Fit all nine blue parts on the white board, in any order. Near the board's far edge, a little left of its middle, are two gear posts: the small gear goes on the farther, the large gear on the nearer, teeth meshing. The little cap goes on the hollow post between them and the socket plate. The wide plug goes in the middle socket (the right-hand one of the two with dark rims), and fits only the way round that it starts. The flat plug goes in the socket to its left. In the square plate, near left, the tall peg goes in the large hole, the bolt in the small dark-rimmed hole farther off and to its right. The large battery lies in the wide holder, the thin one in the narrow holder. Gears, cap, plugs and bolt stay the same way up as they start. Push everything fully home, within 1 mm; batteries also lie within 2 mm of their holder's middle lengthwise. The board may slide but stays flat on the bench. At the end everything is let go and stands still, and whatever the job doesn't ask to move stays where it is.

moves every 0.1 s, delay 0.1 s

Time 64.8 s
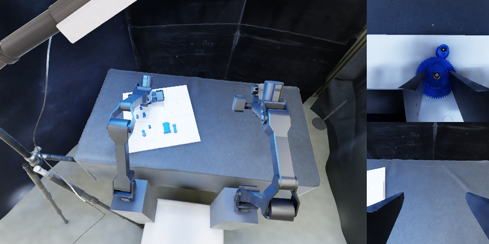C559 R573669376505565576600503491086 L452734426489581558598500518029

hold
L500500500499500501527
L499500500500500500527
L500496500499500500525
L500490499499500500505
L501481497498500500500
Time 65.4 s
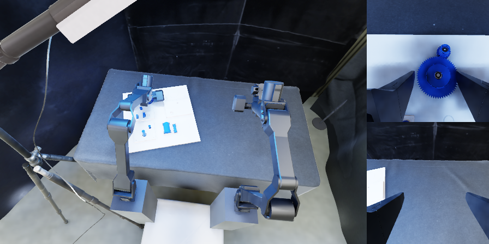C559 R573669376505565576600503491086 L452734426488581557598501519056

L502473495498500499500
L504467488497500499500
L507466482496501499500
L511467471495501499500
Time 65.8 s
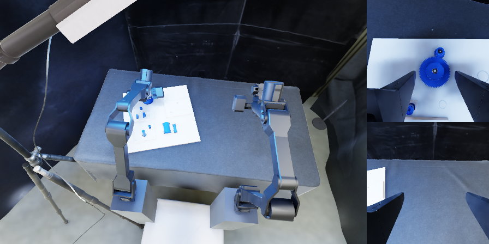C559 R573669376505565576600503491086 L453723423489584554598501518054

L513467463496501499500
L517471452496500499500
L519476445495500499500
L522481439495500499500
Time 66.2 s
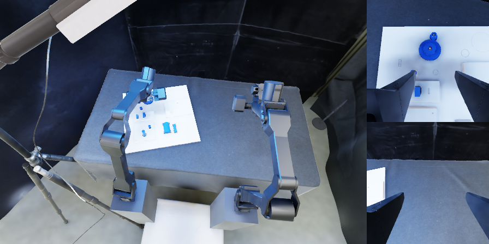C559 R573669376505565576600503491086 L458711406491587549598501518054

L523485435495500499500
L521490438496500499500
L519492443
L513495459
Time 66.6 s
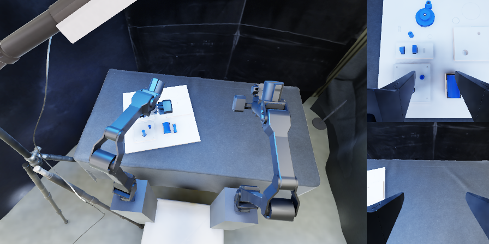C559 R573669376505565576600503491086 L466705381492590543599501517054

L509497471
L504499487
L502499496
hold
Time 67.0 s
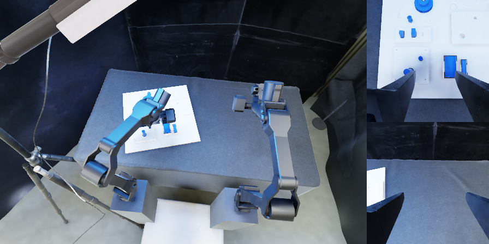C559 R573669376505565576600503491086 L469704371492590543598501517054

hold
hold
hold
hold
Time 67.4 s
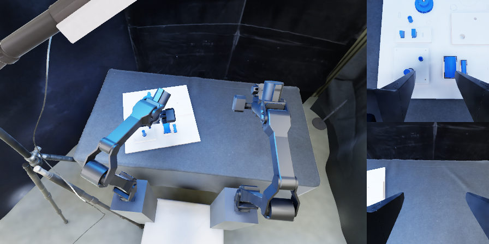C559 R573669376505565576600503491086 L469704371492590543598501518054

hold
hold
hold
hold
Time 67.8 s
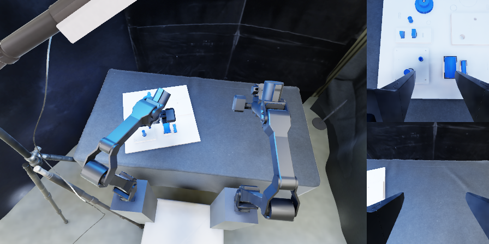C559 R573669376505565576600503491086 L469704372492590544598501518054

hold
hold
hold
hold
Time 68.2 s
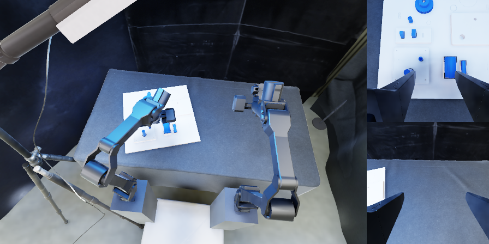C559 R573669376505565576600503491086 L469704372492590544598501518054

done
